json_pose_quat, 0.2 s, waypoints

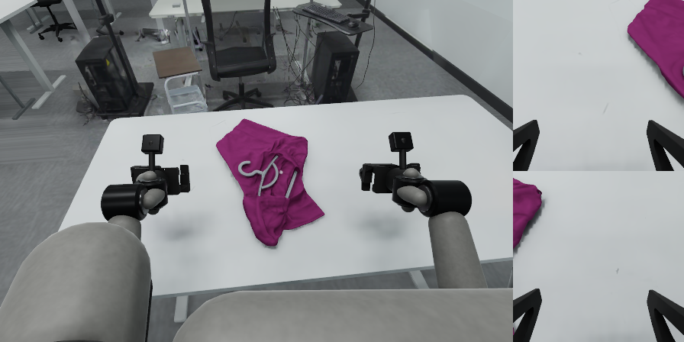R 517 -260 148, 80 0 -61, 0 -100 0, 89. L 519 297 151, 80 -1 -60, 0 -100 1, 89. Base. Camera 66 61 652, 68 1 -74, 0 -100 -1
{"right": {"position": [0.517, -0.260, 0.148], "rotation": [0.002, -0.896, 0.001, -0.444], "gripper": 0.089}, "left": {"position": [0.519, 0.297, 0.151], "rotation": [0.004, 0.893, 0.002, 0.449], "gripper": 0.089}, "base": [0.000, 0.000, 0.000]}

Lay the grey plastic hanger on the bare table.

{"right": {"position": [0.517, -0.260, 0.147], "rotation": [-0.002, -0.896, -0.002, -0.444]}, "left": {"position": [0.518, 0.298, 0.151], "rotation": [0.001, 0.895, 0.003, 0.445]}, "base": [0.019, 0.006, -0.003]}
